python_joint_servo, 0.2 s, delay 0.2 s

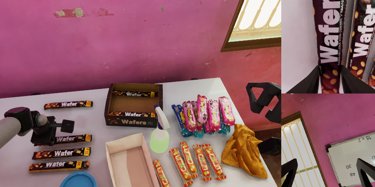R joints 39 64 126 -141 14 -51 -72, 281 -266 415, 92 2 -39, 12 93 34, 89. L joints -72 58 -87 -77 7 6 -57, 433 358 40, -1 -1 -100, -100 4 1, 32. Camera 11 62 778, 64 -8 -77, -13 -99 0
right.servo_j([0.689, 1.121, 2.195, -2.459, 0.249, -0.894, -1.261])
right.gripper.move(0.089)
left.servo_j([-1.256, 1.011, -1.522, -1.351, 0.114, 0.097, -0.991])
left.gripper.move(0.032)

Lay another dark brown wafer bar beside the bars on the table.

right.servo_j([0.691, 1.112, 2.191, -2.460, 0.242, -0.903, -1.254])
left.servo_j([-1.226, 1.000, -1.517, -1.326, 0.099, 0.082, -0.954])
left.gripper.move(0.028)
